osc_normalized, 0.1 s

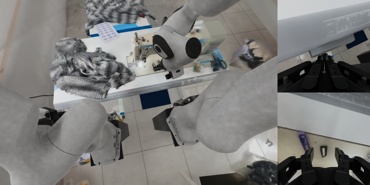R 329 -171 64, 37 9 -93, -25 97 0, 46. L 182 453 -67, 42 -41 -81, -43 -88 21, 1. Camera -6 34 660, 31 -6 -95, -20 -98 0

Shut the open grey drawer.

[-0.003, 0.007, 0.008, 0.006, -0.002, 0.000, -0.08, 0.028, -0.001, 0.000, 0.000, 0.000, 0.000, 1.00]
